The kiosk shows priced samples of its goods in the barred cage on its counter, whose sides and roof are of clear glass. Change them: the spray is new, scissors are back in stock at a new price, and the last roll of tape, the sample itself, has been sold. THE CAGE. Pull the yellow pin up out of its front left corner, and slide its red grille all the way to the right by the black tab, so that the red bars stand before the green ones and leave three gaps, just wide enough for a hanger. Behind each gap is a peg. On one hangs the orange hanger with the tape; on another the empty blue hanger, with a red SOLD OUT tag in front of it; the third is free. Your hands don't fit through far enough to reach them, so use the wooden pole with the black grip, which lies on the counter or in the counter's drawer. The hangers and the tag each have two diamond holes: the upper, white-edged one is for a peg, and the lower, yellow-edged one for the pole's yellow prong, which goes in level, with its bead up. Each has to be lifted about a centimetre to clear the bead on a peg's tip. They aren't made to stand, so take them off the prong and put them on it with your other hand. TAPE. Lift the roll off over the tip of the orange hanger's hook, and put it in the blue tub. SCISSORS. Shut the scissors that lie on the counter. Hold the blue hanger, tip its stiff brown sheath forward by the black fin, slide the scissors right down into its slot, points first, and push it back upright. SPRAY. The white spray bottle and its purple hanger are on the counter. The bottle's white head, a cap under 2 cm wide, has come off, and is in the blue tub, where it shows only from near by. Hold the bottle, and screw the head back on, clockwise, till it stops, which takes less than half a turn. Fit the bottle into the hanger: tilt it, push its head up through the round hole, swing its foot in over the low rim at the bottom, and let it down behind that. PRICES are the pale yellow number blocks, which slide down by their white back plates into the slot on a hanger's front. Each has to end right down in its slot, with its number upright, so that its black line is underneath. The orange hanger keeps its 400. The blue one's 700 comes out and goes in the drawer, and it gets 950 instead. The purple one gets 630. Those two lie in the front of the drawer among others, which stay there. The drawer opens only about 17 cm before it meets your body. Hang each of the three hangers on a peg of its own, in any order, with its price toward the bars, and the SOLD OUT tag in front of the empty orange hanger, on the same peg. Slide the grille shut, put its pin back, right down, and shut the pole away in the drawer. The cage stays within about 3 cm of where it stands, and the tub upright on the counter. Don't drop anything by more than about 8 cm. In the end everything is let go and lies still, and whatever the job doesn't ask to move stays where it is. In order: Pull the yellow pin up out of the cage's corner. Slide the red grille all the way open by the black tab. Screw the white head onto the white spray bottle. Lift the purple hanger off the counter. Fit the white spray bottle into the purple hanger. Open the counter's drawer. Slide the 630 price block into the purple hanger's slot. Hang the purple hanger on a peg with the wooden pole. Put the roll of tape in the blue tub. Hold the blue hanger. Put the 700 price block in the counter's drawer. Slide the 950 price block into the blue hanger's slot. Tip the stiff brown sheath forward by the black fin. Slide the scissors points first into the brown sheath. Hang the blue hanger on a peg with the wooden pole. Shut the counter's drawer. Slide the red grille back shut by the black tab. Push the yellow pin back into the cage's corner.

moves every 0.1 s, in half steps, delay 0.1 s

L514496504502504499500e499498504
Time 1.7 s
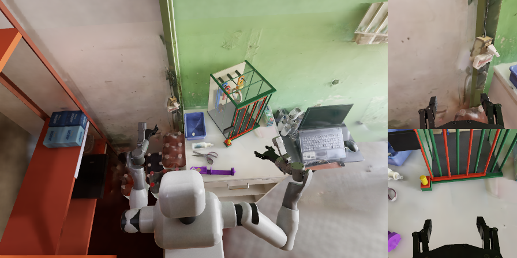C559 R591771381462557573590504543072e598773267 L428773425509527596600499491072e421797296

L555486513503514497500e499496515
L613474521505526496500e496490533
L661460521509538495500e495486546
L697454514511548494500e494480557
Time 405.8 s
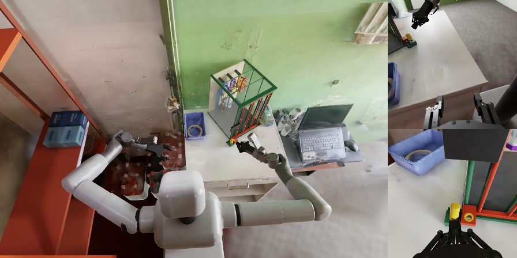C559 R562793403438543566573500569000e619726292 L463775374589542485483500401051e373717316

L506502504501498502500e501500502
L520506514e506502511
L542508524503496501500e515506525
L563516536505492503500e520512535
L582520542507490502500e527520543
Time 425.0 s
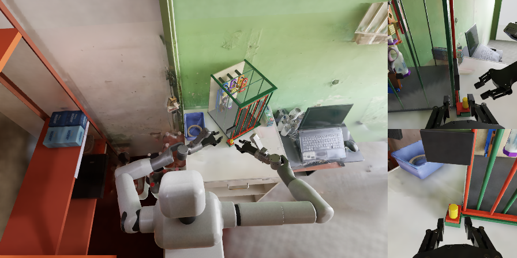C559 R563789401437539567572499569033e619723289 L537766401584517552552500415030e406760338

R505492496
R505492496
R505492496
R503492497
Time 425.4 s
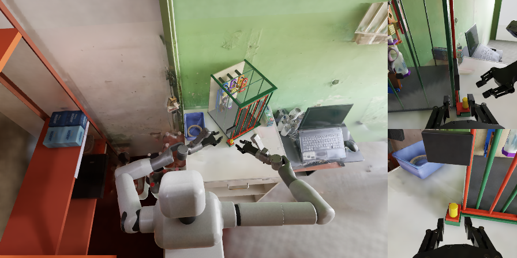C559 R564788400437539567572499569033e619722288 L537766401584517552552500415030e406760338

R504494499
R503496501
hold
hold
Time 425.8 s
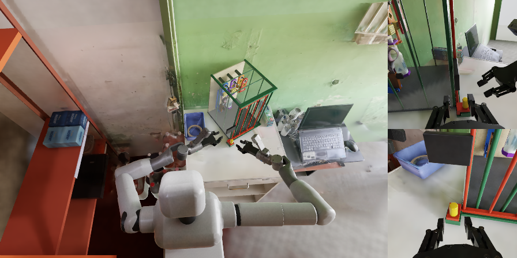C559 R564788399436539566572499569033e619722287 L537766401584517552552500415030e406760338

hold
hold
hold
hold
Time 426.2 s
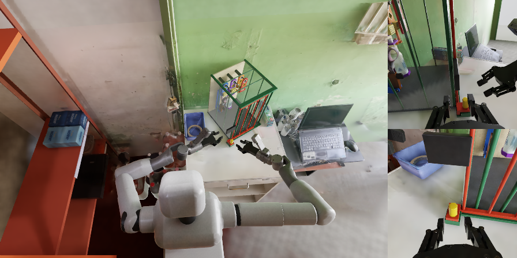C559 R565788399437539567572499569033e619722287 L537766401584517552552500415030e406760338

hold
hold
hold
hold
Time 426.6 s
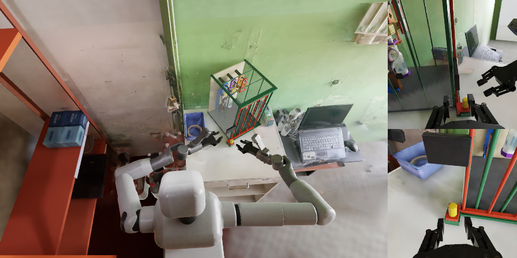C559 R565788400437539567572499569033e619722287 L537766401584517552552500415030e406760338

hold
hold
hold
hold
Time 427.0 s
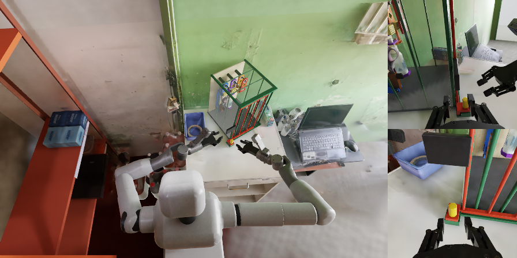C559 R565788400437539567572499569033e619722287 L537766401584517552552500415030e406760338

done
